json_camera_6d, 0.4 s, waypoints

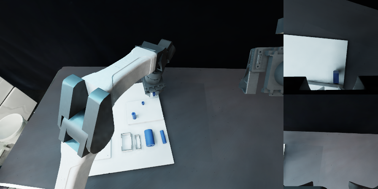R 309 -22 380, 12 -24 96, 99 1 -12, 73. L 49 0 619, -3 25 97, 97 -22 9, 28. Camera 561, -9 -56 -82
{"right": {"position": [0.309, -0.022, 0.380], "rotation": [-0.016, -0.972, -0.235, 0.992, 0.014, -0.124], "gripper": 0.073}, "left": {"position": [0.049, 0.000, 0.619], "rotation": [-0.232, -0.944, 0.237, 0.972, -0.216, 0.088], "gripper": 0.028}}

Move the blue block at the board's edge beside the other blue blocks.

{"right": {"position": [0.309, -0.022, 0.380], "rotation": [-0.015, -0.972, -0.233, 0.992, 0.014, -0.124], "gripper": 0.073}, "left": {"position": [0.056, -0.015, 0.613], "rotation": [-0.230, -0.956, 0.181, 0.973, -0.224, 0.052], "gripper": 0.028}}
